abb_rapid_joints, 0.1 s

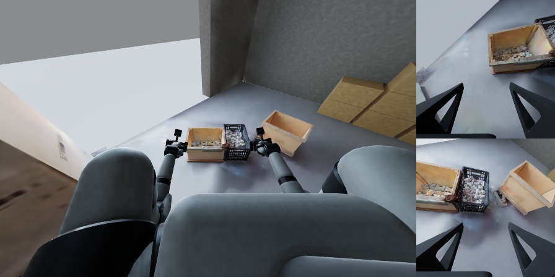R joints 5 15 0 -98 1 40 0, 597 -283 515, 75 -13 -65, 2 -98 21, 89. L joints 6 14 0 -98 0 39 0, 593 273 507, 75 11 -65, -3 -98 -21, 89. Torso joints 400. Base. Camera 63 60 1125, 69 0 -72, 0 -100 0
T_ROB_R: MoveAbsJ [4.7,15.2,0.0,-97.7,0.6,40.1,0.0], vmax, fine, tool0;
T_ROB_R: g_MoveTo 89.1;
T_ROB_L: MoveAbsJ [5.9,14.2,-0.4,-97.8,-0.4,39.2,-0.5], vmax, fine, tool0;
T_ROB_L: g_MoveTo 89.1;
Set_torso [400.0];
Set_base [0.0,0.0,0.0];

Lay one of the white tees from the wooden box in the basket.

Set_base [9.8,4.3,0.0];
